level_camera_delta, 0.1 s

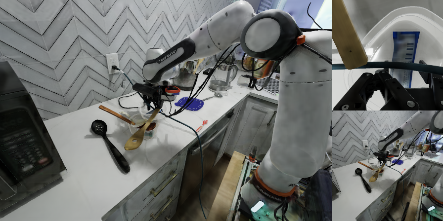R -56 457 723, -2 100 -3, -81 0 59, 55. Camera 488, 3 53 85, 100 -5 0

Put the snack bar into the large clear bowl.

R501510510502499498502
